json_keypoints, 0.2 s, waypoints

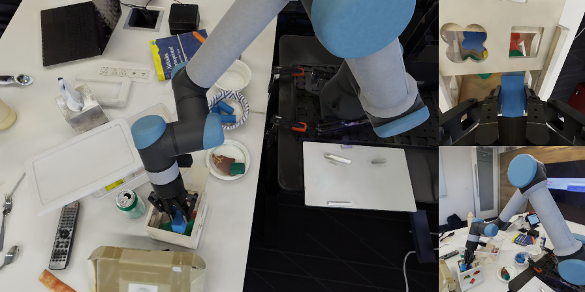R 471 389 146, -19 43 -88, -97 5 24, 28. Camera 353 583 964, 3 -45 -89, -100 -7 0
{"arm": {"points": [494.0, 337.7, 252.1, 493.8, 387.7, 140.4, 447.7, 390.2, 151.8]}}

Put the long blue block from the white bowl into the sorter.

{"arm": {"points": [500.4, 381.7, 231.3, 479.6, 389.6, 112.9, 460.5, 392.5, 118.2]}}
